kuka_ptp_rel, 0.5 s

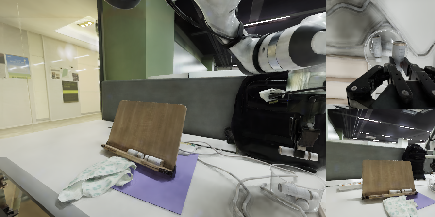R joints -33 54 -13 -68 15 122 46, 580 -509 139, 5 0 -100, 99 -9 5, 22. Camera 84 -326 303, 89 45 -13, 45 -89 2

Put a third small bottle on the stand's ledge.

PTP_REL {A1 0.04, A2 0.11, A3 -0.07, A4 0.17, A5 0.06, A6 -0.11, A7 -0.01}
GRIP(0.0)
